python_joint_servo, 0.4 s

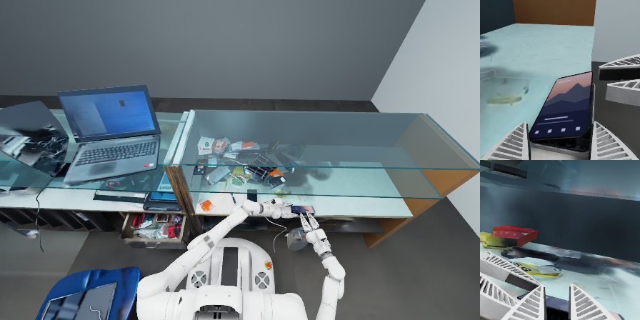R joints -99 -17 37 -104 20 4 44, 502 -444 461, 97 24 -8, 26 -96 15, 25. L joints 26 -12 49 -49 -12 18 -35, 554 -392 418, 20 -89 -40, -98 -21 0, 67. Camera -73 -58 1569, 68 1 -74, 1 -100 0
right.servo_j([-1.726, -0.288, 0.651, -1.810, 0.352, 0.071, 0.771])
right.gripper.move(0.025)
left.servo_j([0.460, -0.217, 0.858, -0.854, -0.204, 0.312, -0.611])
left.gripper.move(0.067)

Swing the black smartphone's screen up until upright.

right.servo_j([-1.814, -0.353, 0.689, -2.111, 0.384, -0.428, 0.622])
right.gripper.move(0.015)
left.servo_j([0.460, -0.217, 0.858, -0.854, -0.205, 0.312, -0.611])
left.gripper.move(0.063)
